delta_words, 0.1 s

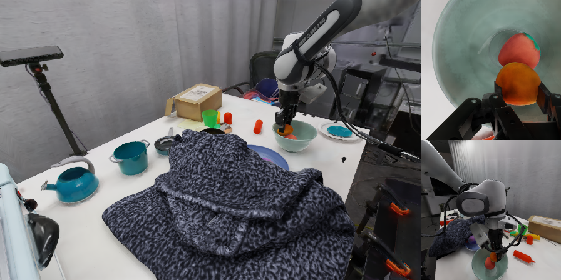R 285 418 726, 3 100 -2, -71 1 -70, 42. Camera 500, -2 54 84, 100 4 0

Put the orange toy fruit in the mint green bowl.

R left 2 down 8 away 5 tipaway 1 cw 1 tipleft 2 open 13
